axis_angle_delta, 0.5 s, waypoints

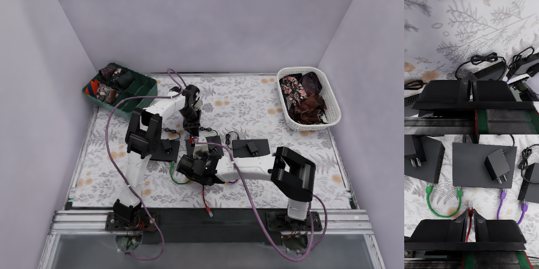R 195 41 45, 65 12 -75, 20 -98 2, 12. L 377 61 17, -3 -31 -95, -11 -94 31, 0. Camera -188 19 950, 52 2 -85, 0 -100 -2

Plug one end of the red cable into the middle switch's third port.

right position: 1.6 1.0 1.2; rotation: 0.35 -0.79 -0.50 4.5; gripper: 0.0
left position: 0.0 0.0 0.0
